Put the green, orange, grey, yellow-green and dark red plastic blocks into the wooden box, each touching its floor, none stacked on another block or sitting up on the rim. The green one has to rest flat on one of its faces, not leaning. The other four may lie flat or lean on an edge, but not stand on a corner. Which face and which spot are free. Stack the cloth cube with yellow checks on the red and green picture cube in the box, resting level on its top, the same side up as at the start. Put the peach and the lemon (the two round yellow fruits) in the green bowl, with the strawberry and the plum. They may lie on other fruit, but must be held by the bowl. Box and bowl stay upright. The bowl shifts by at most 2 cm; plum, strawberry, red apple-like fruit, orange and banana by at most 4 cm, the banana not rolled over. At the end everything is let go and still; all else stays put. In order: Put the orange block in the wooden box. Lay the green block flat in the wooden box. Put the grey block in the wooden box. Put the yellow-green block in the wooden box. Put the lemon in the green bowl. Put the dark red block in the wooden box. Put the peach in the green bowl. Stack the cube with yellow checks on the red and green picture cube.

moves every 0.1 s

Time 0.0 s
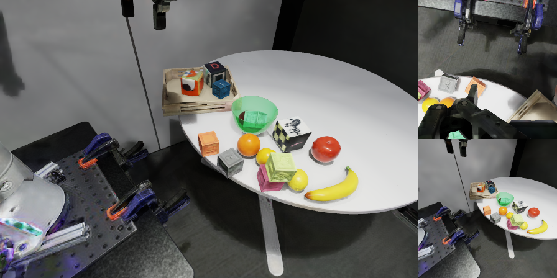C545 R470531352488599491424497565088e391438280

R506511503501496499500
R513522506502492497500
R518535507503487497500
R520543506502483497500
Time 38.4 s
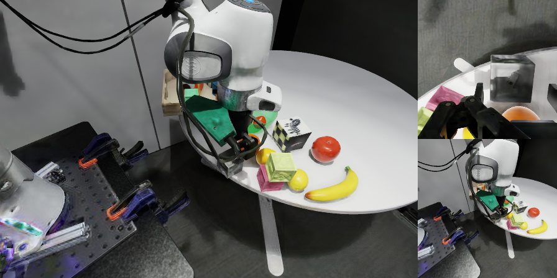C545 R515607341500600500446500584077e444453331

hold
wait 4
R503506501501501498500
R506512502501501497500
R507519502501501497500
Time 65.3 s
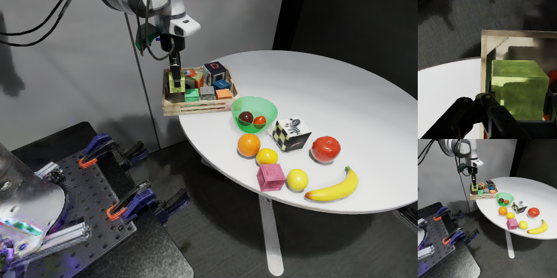C545 R471595415498600502483498599051e421451343

R487507522496501499490
R492509518496501499490
R496510514497502499490
R498510512497502499490
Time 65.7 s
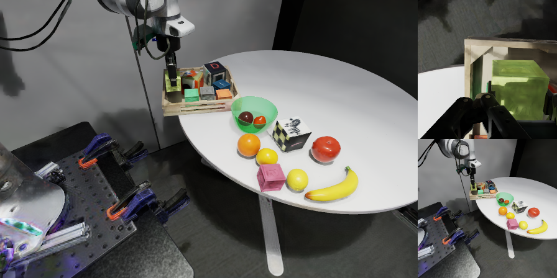C545 R467598420499600501482499598051e420454347

R499508511498502499490
R498507512498502499490
R498506512499503499490
R498506512499503499490
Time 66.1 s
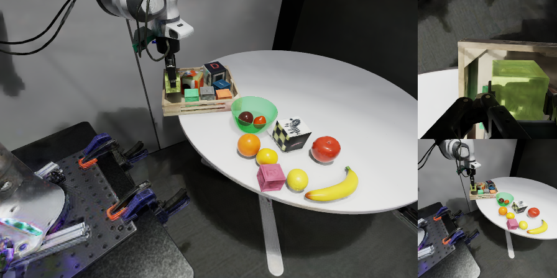C545 R466600422499600500482499598051e420455349

R499506512499503499490
R500504510499503499490
R501502508499503499490
R501501506499503499490
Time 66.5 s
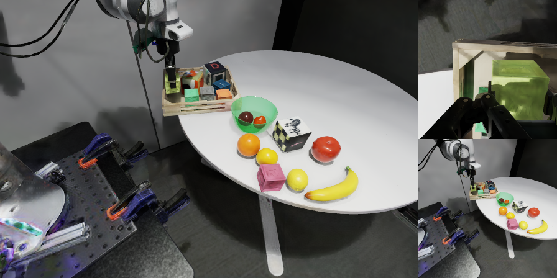C545 R466601423499600500482499598051e420457350

R501500506499503499490
R500499505499503499490
R500499505499503499490
R500499504
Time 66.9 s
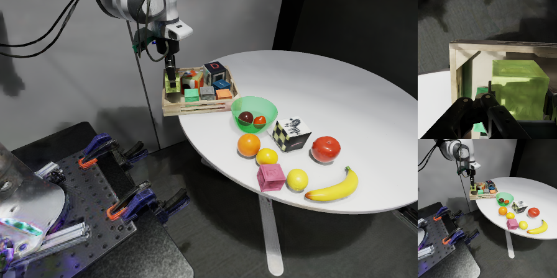C545 R465601425499600501483499599051e420457351

hold
R502500499
R503500497
R502499497
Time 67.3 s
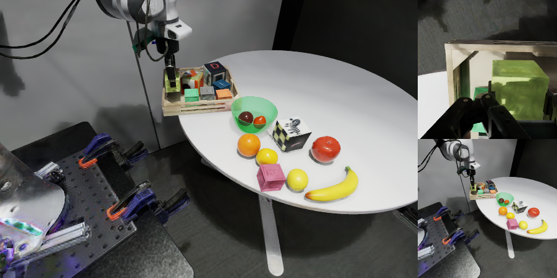C545 R466602425500600500485500599051e420457351

R501499497
R500499498
hold
hold
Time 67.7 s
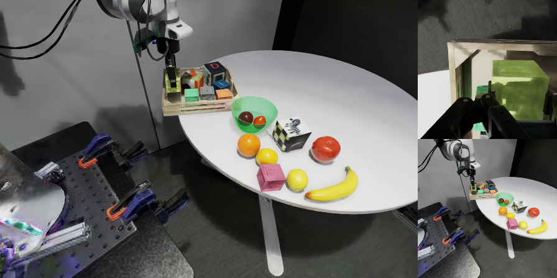C545 R466601425500600499484501599051e420458351

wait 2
R501500503502500498490
R502501505503500496490
R503502508505500494490
R504503508505500493490
R503508504504500494490
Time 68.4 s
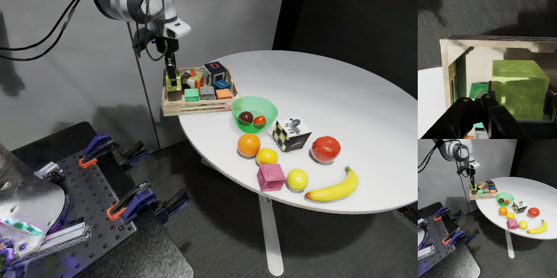C545 R466601427504600502484499599051e419458352

R502511501503500496490
R502512499502500497490
R503512498
R502510499
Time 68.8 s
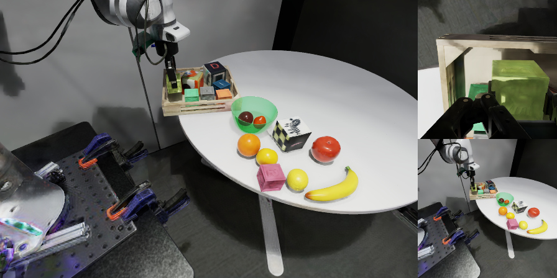C545 R467604427506600502484499599051e418459353

R502510500
R501510501
R501511501
R500513502
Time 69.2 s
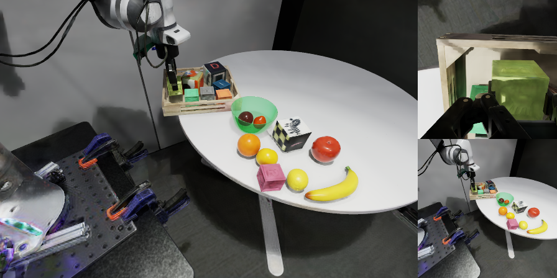C545 R467606427507600502484499599051e418460354

R500513502
R499513503503500500490
R499513504503500500490
R500513504503501500490
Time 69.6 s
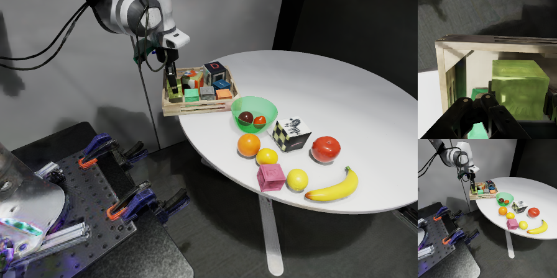C545 R467609426507600501483500599051e418462356

R500513505503501501490
R501511505503501501490
R500511504503501501490
R500511502
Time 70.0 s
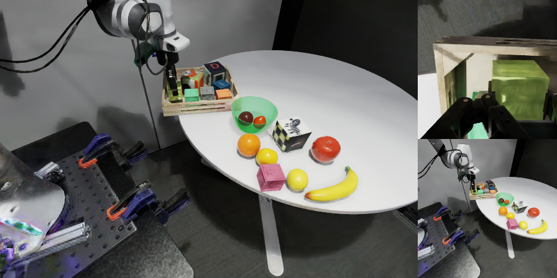C545 R467611426507600501483500599051e419463357

R499511500502501501490
R498511499501501502490
R498511499
R498510499
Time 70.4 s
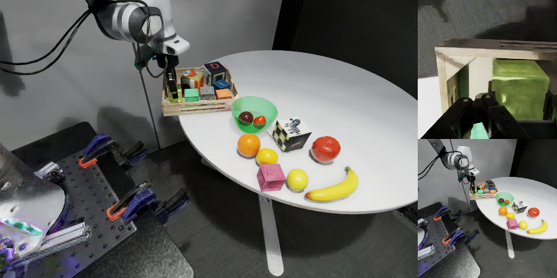C545 R466614424507600500483502599051e419464358

R498508501
R499506502
R499504503
R499503504
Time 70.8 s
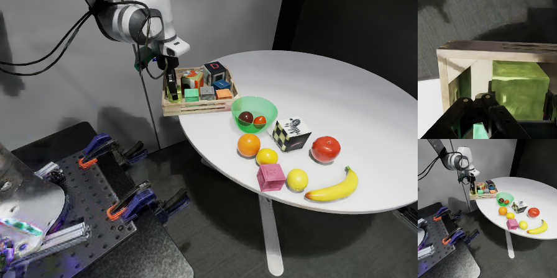C545 R466614424507600499484502599051e419465358

R499503504502501501514
R499503504502501501513
R500503504502500501513
R501503503502500501506
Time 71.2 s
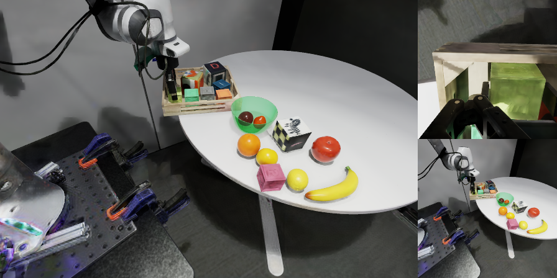C545 R466615425506600500485501599064e420465358

R501502501
hold
hold
hold
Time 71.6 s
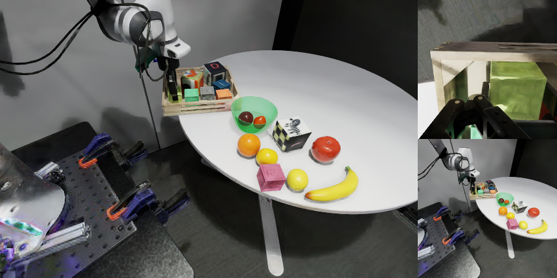C545 R466615425505600501485500599064e421465358

hold
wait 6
R499488497498500500500
R498476493497500500500
R502459489497500500500
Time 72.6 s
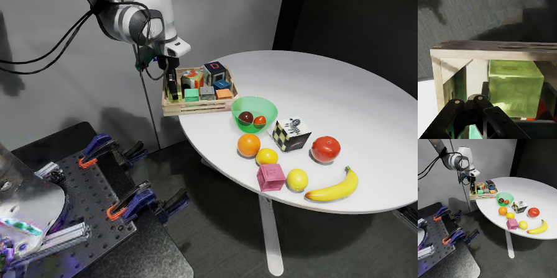C545 R467614425506600501484500599064e420464357

R505444484497500501500
R513449473497503501500
R520460461498506501500
R524474454497508501500
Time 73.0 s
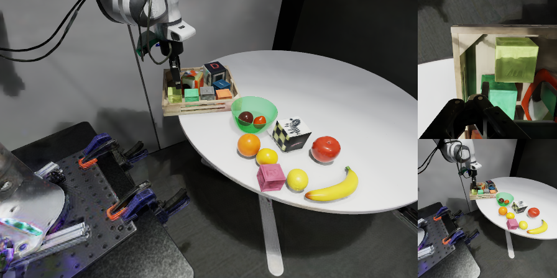C545 R472601422506600501487499599064e420457351

R527485453498508501500
R530491455499508501500
R532492458501508500500
R533493460501508500500
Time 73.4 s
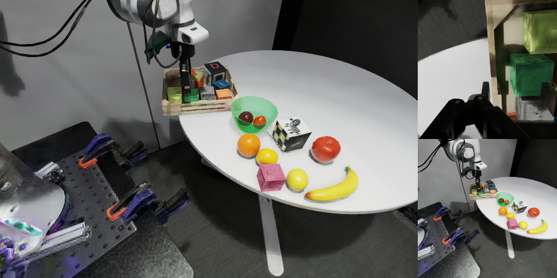C545 R483599411506600501496500600064e424454347

R531493460501508500500
R530493461501508500500
R519494471501505500500
R519494470501505501500
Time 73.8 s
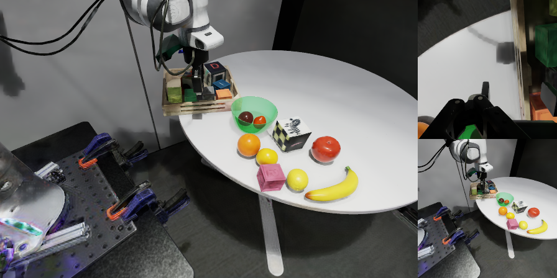C545 R493599401506600501504499600064e428454344

R520495468501506501500
R524495463501507501500
R519495469501506501500
R519495468501506501500
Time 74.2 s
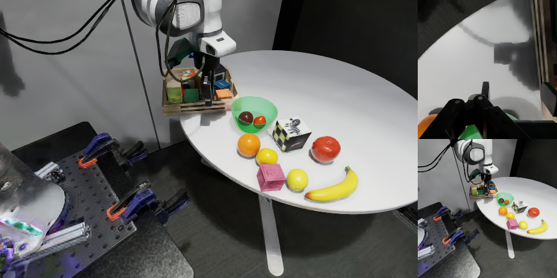C545 R501599393505600501510499599064e431453342

R520495467500507501500
R523495463500507501500
R517496469500506501500
R517497467500506502500
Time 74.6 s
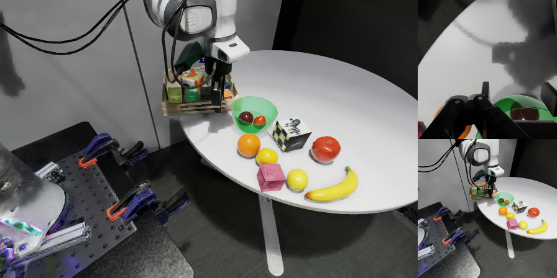C545 R509599384506600500517499599064e435453340

R517498465499506503500
R520499460499507504500
R514499467499506504500
R516499467499506504505
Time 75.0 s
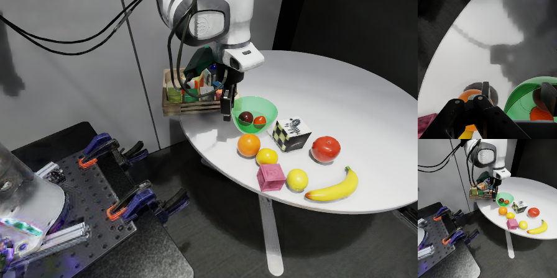C545 R516599374504600500523499597064e438453338

R518499467498507504505
R523500465498508504500
R518500473499506504500
R521501473499506503500
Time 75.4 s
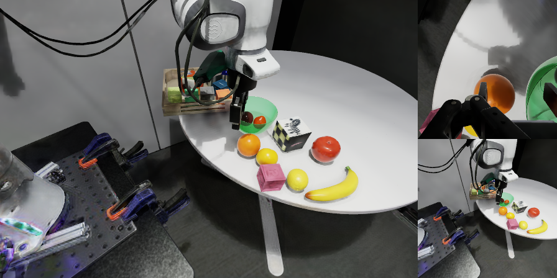C545 R522599365502600499530500595069e442454335

R524501472499506503500
R528502468499507503500
R522502474499505503500
R524502473499506503500
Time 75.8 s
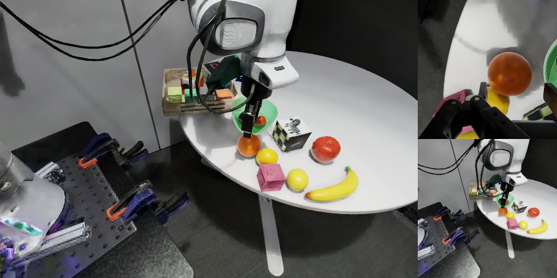C545 R530599356501600499536500593069e446455334

R525502472499507503500
R529501468499508503500
R523501475499506503500
R524501473500506503500
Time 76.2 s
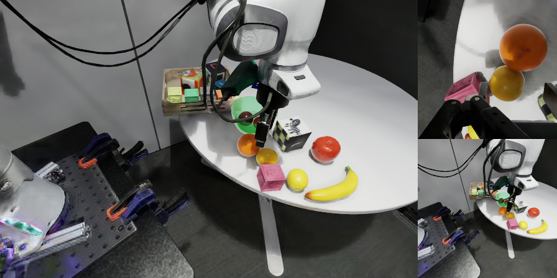C545 R538599348501600499543501591069e450457333

R526502472500506503500
R530502468500507503500
R523502474499505502500
R524503473499506502500
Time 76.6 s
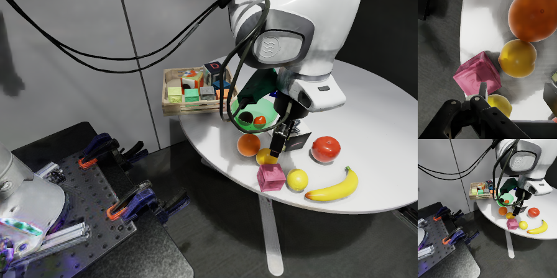C545 R546600340500600500548500588069e455460331

R524504474499506503500
R525504473500507503500
R523503475500506503500
R520508480500504502506
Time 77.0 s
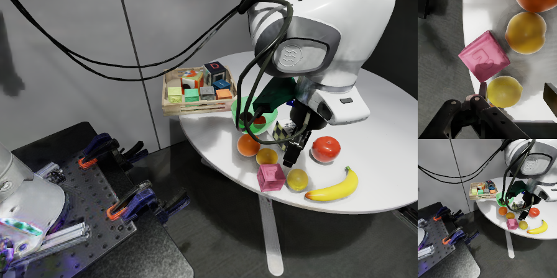C545 R553600332500600500553500585070e459463330

R516511486500502501506
R512513491
R509513495
R508512496500501501500
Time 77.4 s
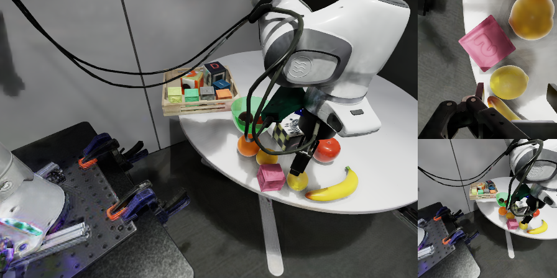C545 R556603329500600500554500584075e462466329

R508510497
R508509496
R508508496500501500500
R507508496
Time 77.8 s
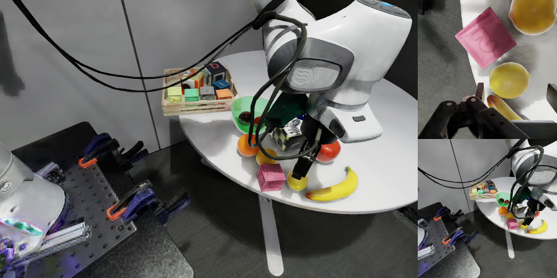C545 R558606328500600500555500583075e464469330

R506506497500501500505
R504504498500501500505
R504502499
R503501499
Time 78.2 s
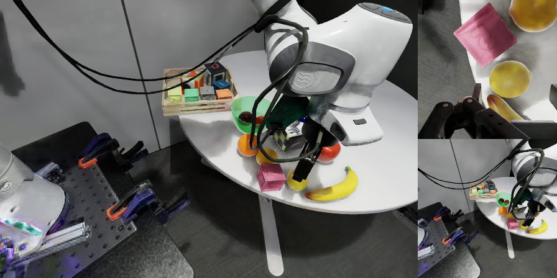C545 R559607328500600500555500583080e465470330

R502501499
R502501499
R501501499
hold
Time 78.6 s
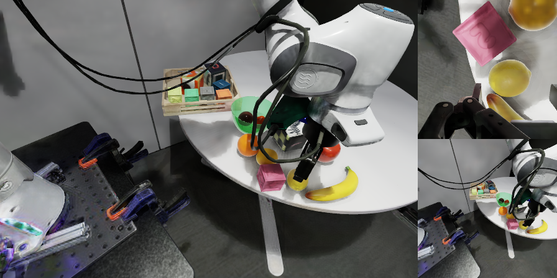C545 R559607328500600500556500583080e465470330

hold
hold
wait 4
R505504499500500498500
R509509499500500496500
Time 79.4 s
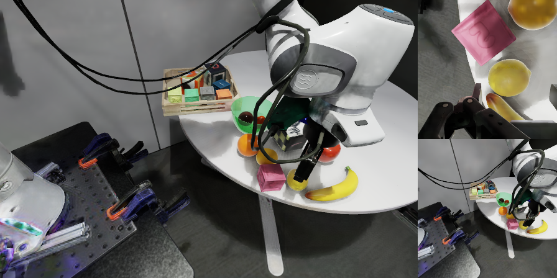C545 R560607328501600500556500583080e466470329

R508515499501500497500
R505520500
R504522500
R504522500
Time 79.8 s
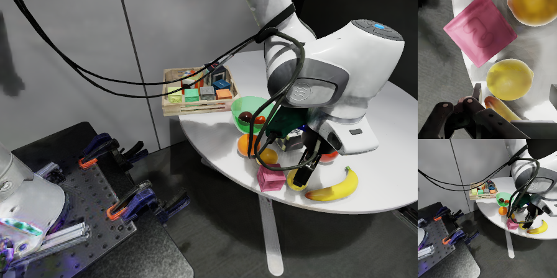C545 R561613328502600500557499582080e468473329

R499522499500499501500
R494523499500499502500
R495516499
R498510500
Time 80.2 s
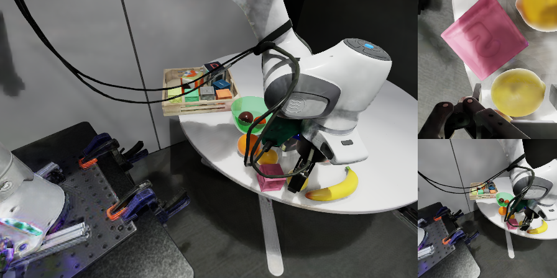C545 R559619327500600500557501582080e470477330

R501503500
R502500501
R502499501
hold
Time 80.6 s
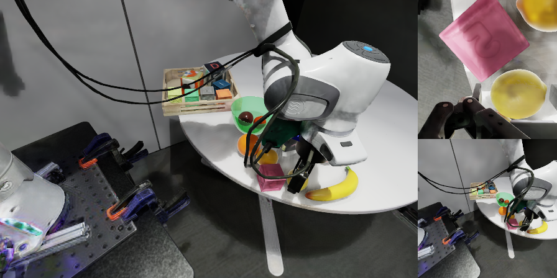C545 R559619327500600500557500582080e470477330

R501499500500498500460
R501500500500499500460
R500500500500499500460
R500500499500499500460
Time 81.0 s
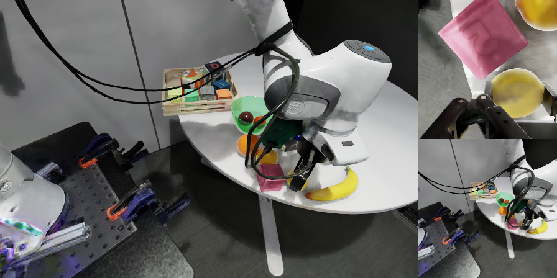C545 R560619327500600500556500583058e470477330

R499501499500500500460
R499501499500500500460
R499501499500500500460
R499501499500500500460
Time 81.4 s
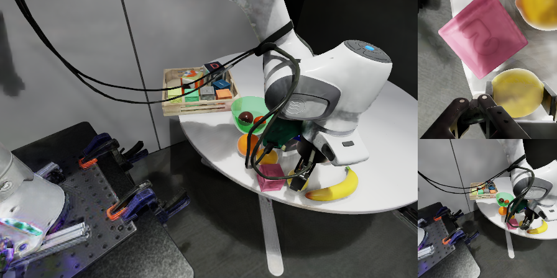C545 R560619327500600500556500583057e470477330

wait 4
R495489499499500502490
R491477499499500503490
R488461504499500503490
R486446509499500503490
R483445515499496503490
R480451517499492503490
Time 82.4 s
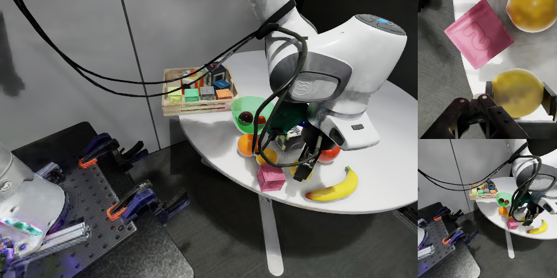C545 R560609330500600501552499585056e467472330

R478462516499485503490
R477472514498480503490
R478478514498476503490
R479480515499474503490
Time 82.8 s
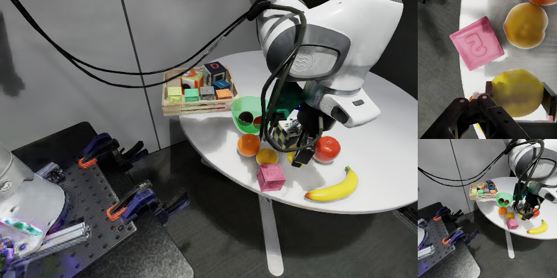C545 R557603336499600500535500594056e462466329

R480482517499473503490
R480482518499472503490
R480483519499472502490
R480484519500472502490
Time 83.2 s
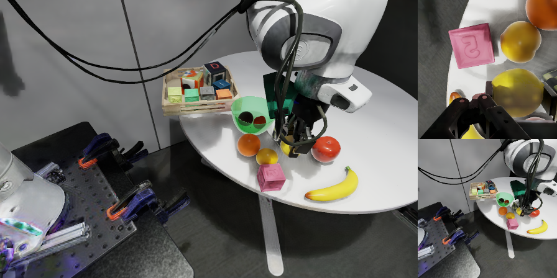C545 R553601342499600500507500600056e460464329

R480485519500473502490
R481485518499473502490
R482486517499472501490
R483486517499472501490
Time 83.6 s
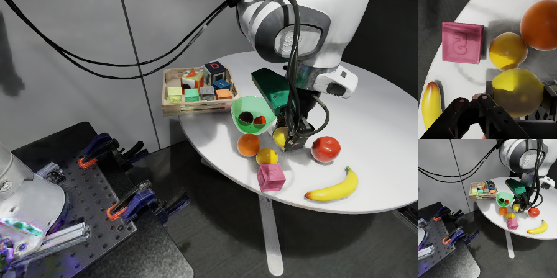C545 R550599348498600500479500598056e459462329

R483486517499472501490
R484486516499472501490
R484486516499473501490
R485487516499473501490
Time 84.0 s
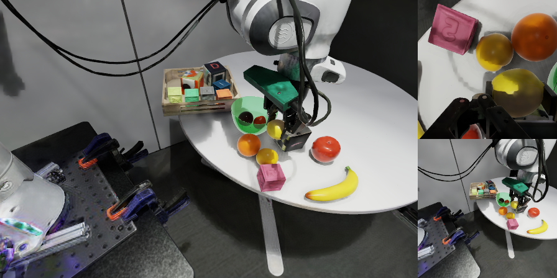C545 R547598355498600500453499588056e458461329

R485487515500473501490
R485487515500472501490
R485486514499472501490
R485486514499472501490
